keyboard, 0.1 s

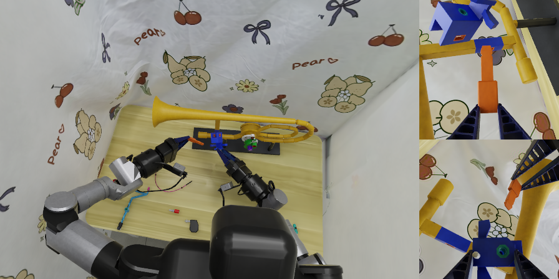R 56 1090 447, -70 -3 71, -40 -81 -43, 41. L -72 1074 485, 74 30 60, -23 95 -20, 19. Camera 1292, 1 91 41, 100 -1 0

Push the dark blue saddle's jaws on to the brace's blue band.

R> a1 f4 w1 k4 e1 j4 x41 L> x19
